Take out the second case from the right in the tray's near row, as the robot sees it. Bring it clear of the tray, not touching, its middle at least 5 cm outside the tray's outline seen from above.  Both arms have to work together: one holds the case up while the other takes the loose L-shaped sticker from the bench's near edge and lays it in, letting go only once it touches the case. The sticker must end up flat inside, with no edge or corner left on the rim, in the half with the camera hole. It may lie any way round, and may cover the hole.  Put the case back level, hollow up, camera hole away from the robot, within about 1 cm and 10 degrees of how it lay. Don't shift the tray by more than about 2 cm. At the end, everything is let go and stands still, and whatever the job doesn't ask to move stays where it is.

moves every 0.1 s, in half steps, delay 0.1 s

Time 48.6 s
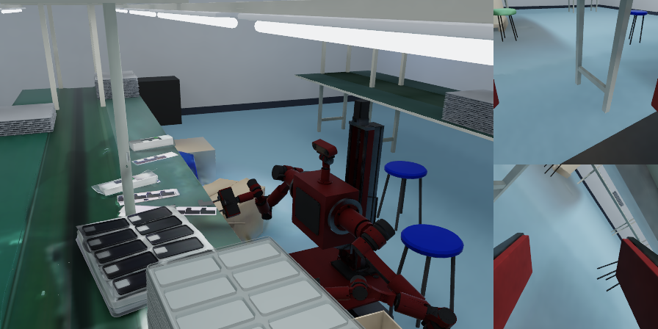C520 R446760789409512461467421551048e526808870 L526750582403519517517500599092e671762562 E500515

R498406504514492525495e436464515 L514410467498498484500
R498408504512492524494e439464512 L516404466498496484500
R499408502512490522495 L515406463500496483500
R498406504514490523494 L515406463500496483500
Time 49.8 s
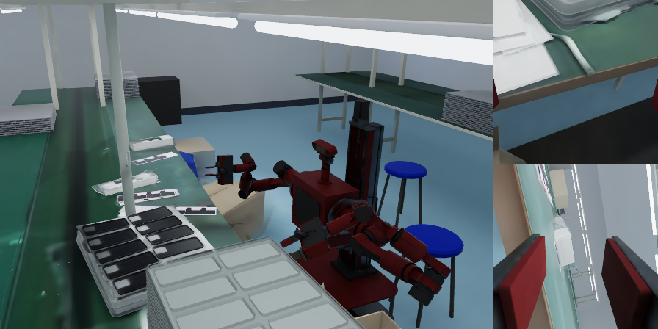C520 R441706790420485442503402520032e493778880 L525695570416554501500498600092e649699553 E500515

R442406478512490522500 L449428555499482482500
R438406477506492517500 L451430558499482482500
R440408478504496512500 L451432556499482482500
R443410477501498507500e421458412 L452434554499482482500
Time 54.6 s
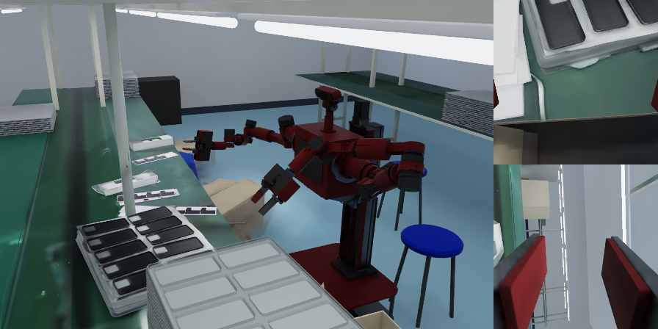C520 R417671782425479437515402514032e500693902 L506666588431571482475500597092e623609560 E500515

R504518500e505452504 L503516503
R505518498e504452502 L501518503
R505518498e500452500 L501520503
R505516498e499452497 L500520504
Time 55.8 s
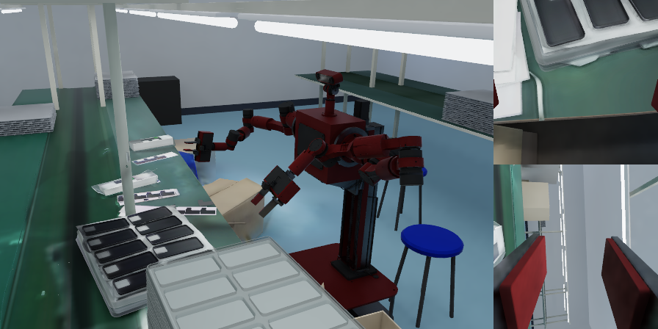C520 R418673781425479437516402514032e501678902 L506669589431571483475500597092e619603555 E500515

hold
hold
hold
hold
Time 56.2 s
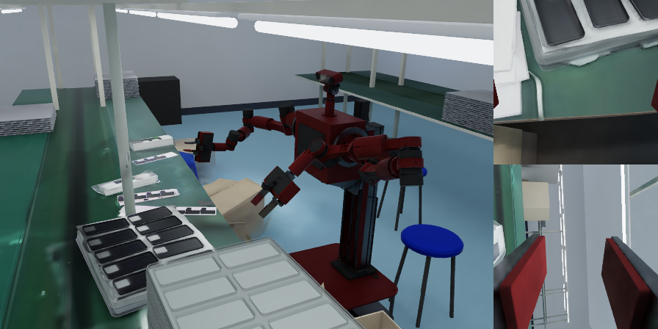C520 R418673782425479437516402514032e501678902 L506669589431571483475500597092e618603555 E500515

B502499494
B503498489
B505497484
B506496482
B507496480
B507496480
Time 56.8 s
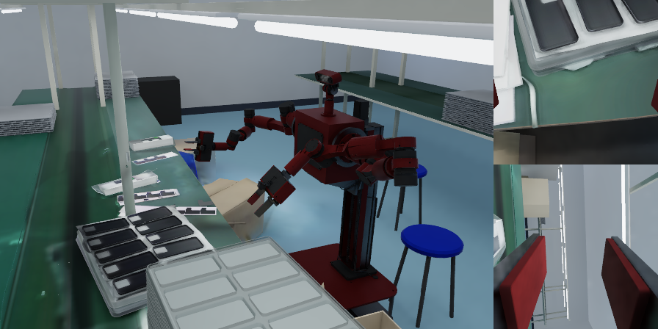C520 R418673787424479439516402514032e504678904 L501669592431571484478500597092e612603554 E500515

B507496479
B507496479
B507496479
B507496479
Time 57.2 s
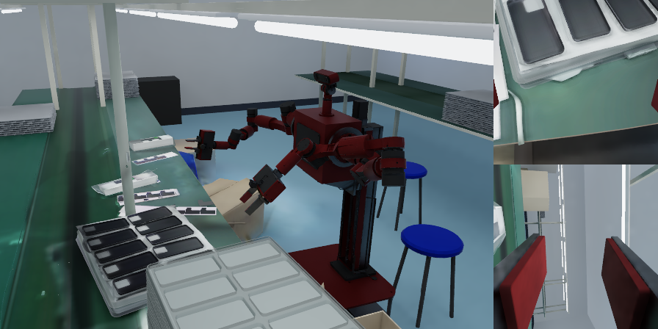C520 R418673794421479442517402513032e509678908 L494669596430571487481500598092e603603554 E500515

B507496479
B507496479
B507496479
B507496479
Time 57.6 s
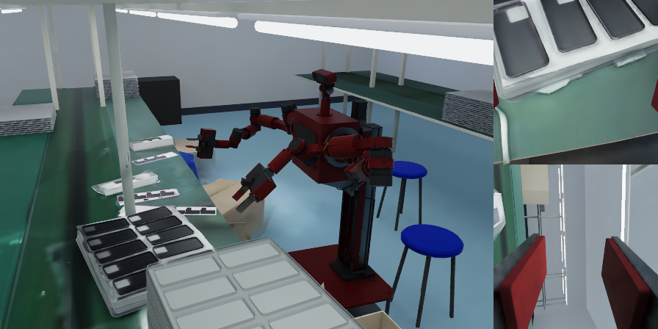C520 R419673801419479445517402512032e513678912 L486669600430571490485500599092e595603554 E500515

B507496480
B507496480
B507496480
B507496479
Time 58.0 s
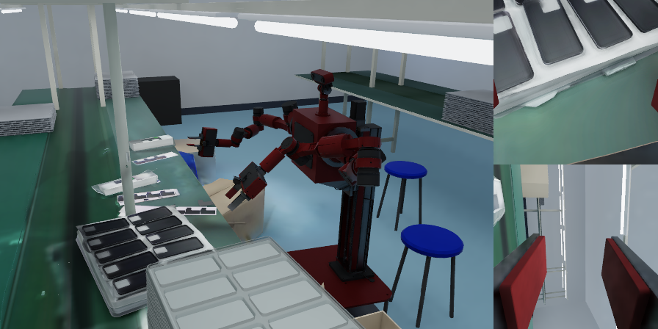C520 R419673808417479448518402512032e518678915 L480669604430571492489500599092e586603555 E500515

B507495479
B505496484
B503497490
B502499494
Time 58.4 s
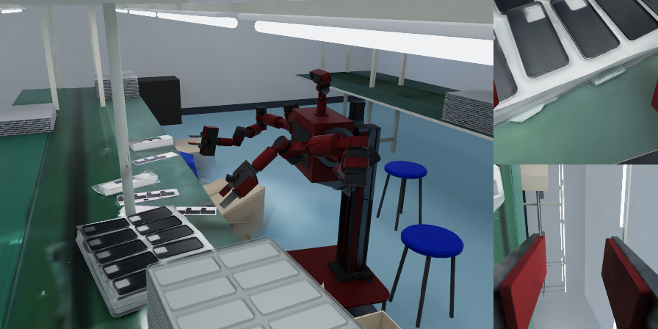C520 R420673814416479451518402511032e522678918 L474669609429571495492500600092e579603556 E500515

hold
hold
hold
hold
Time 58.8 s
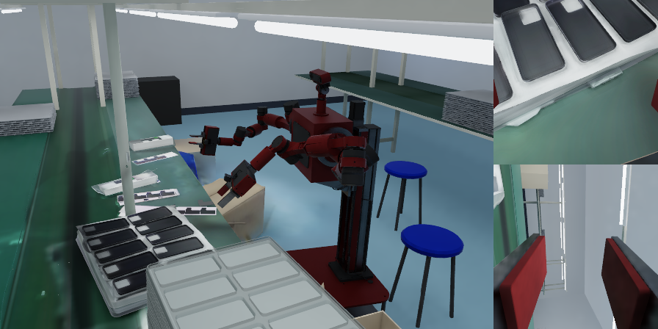C520 R421673815415479451518402511032e523678918 L473669609429571495493500600092e576603557 E500515

L495502497500498498500e495494505
L482508490499494494500e478482516
L464518484498488489500e456468532
L447524479497482485500e434458549
L435526480497476483500e418452566
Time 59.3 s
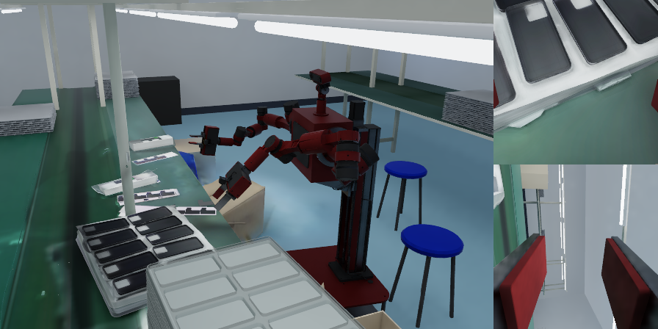C520 R421673815415479451518402511032e523678918 L466672606435575489484501599092e568598563 E500515

L423526486497472485500e404452586
L415524494497472487500e399456601
L408516509496472491500e396464615
L408514527497474495500e400478626
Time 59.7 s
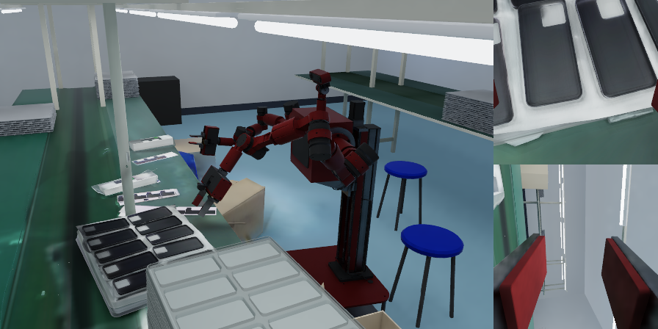C520 R421673815415479451518402511032e523678918 L448677604447581474463505593092e549590583 E500515

L406512547498476498500e404488633
L409508562500478502500e414500633
L419506575501484506500e430508626
L428504579503488507500e445514613
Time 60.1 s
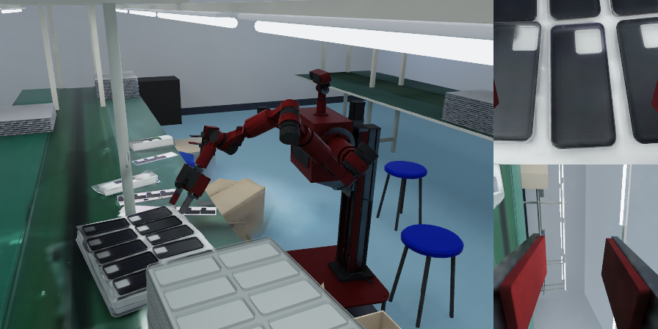C520 R421673815415479451518402511032e523678918 L428678615451580466448504585092e531588609 E500515

L441504577505490507500e457518597
L458504563503494505500e470516573
L476502538502498502500e485510544
L490502516e494504517
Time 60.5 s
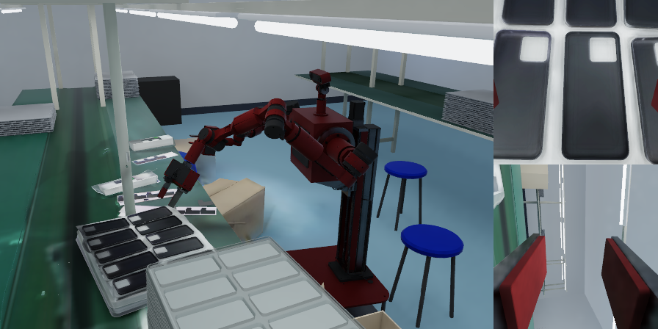C520 R421673815415479451518402511032e523678918 L419679628449579465444500583092e523591625 E500515

L499500504
hold
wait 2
L489540502e483522511
L474618509e456568525
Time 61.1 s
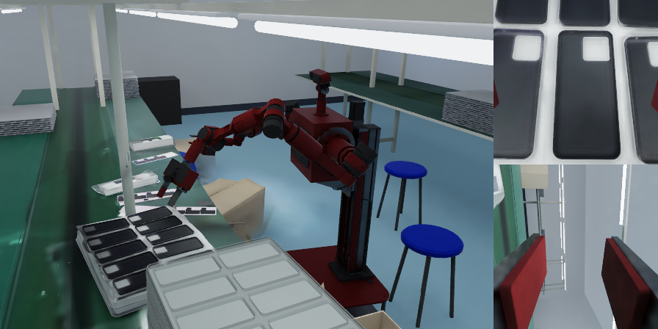C520 R421673815415479451518402511032e523678918 L417681628449579465443499582092e521594627 E500515

L475638513e451580528
L492576509e474544515
L500516502
hold
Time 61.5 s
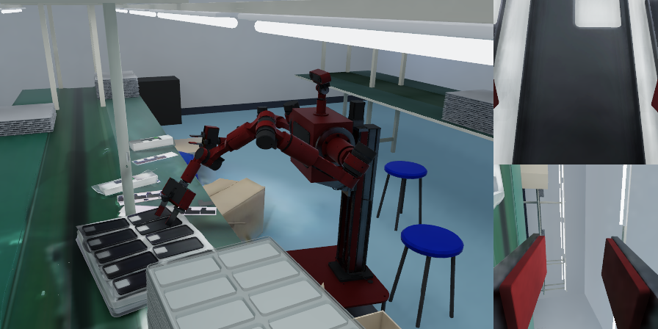C520 R421673815415479451518402511032e523678918 L415700630450579465444500583092e515603631 E500515

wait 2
L498502500
L496504499
L496504501
L500504502
L500504500
